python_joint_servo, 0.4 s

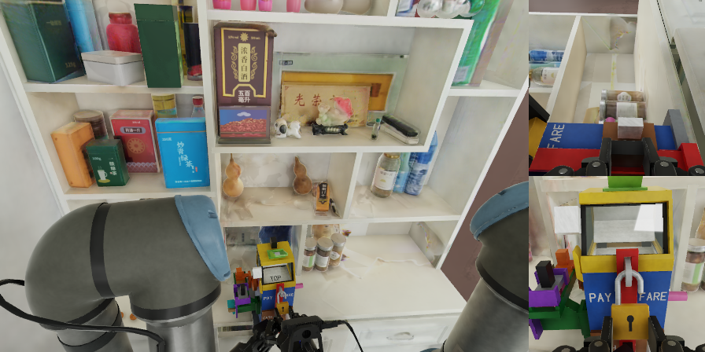R joints 5 -93 -156 -15 20 84, 358 -3 146, 94 11 -32, 11 -99 -2, 32. L joints -82 -115 -155 -89 -35 -93, 380 4 67, 67 -74 0, -2 -2 -100, 29. Camera -95 108 817, 86 -9 -50, -8 -100 3
right.servo_j([0.088, -1.615, -2.729, -0.260, 0.356, 1.472])
right.gripper.move(0.032)
left.servo_j([-1.426, -2.002, -2.712, -1.547, -0.613, -1.622])
left.gripper.move(0.029)

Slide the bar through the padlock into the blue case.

right.servo_j([0.088, -1.699, -2.739, -0.143, 0.298, 1.446])
right.gripper.move(0.000)
left.gripper.move(0.000)
